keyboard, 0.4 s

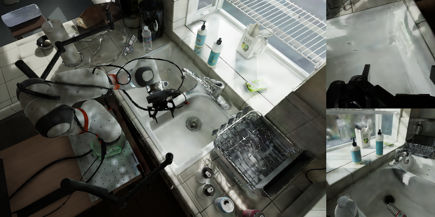R 12 905 407, 31 70 -65, -94 11 -32, 88. Camera 1013, 0 88 47, 100 0 0

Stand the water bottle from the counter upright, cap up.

> a28 r2 w39 i7 e1 j2
